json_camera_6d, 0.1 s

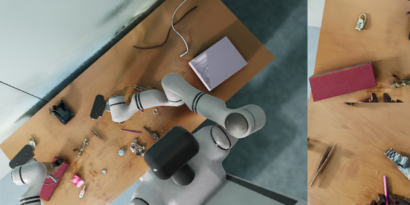R -150 54 1415, -8 12 99, 26 -96 14, 16. L -386 260 1268, 0 14 99, 67 -73 10, 18. Camera 1419, 0 -14 -99
{"right": {"position": [-0.150, 0.054, 1.415], "rotation": [-0.963, -0.265, -0.047, 0.256, -0.957, 0.137], "gripper": 0.016}, "left": {"position": [-0.386, 0.260, 1.268], "rotation": [-0.741, -0.665, 0.090, 0.672, -0.734, 0.103], "gripper": 0.018}}

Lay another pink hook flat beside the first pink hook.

{"right": {"position": [-0.149, 0.053, 1.419], "rotation": [-0.963, -0.266, -0.044, 0.258, -0.956, 0.137], "gripper": 0.008}, "left": {"position": [-0.386, 0.260, 1.268], "rotation": [-0.741, -0.666, 0.090, 0.672, -0.734, 0.103], "gripper": 0.019}}
